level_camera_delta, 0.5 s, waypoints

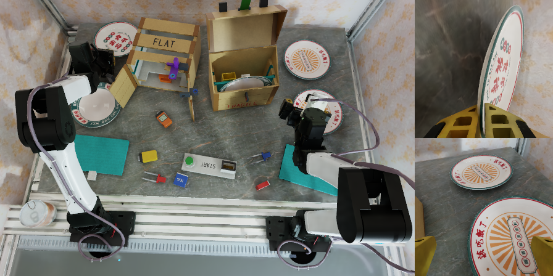R 314 766 366, 24 45 86, 95 5 -30, 94. L -368 803 596, 11 57 82, 10 -82 56, 4. Camera 844, -1 95 32, 100 1 0

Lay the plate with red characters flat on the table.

R500500500500500500500 L505515497497503497496
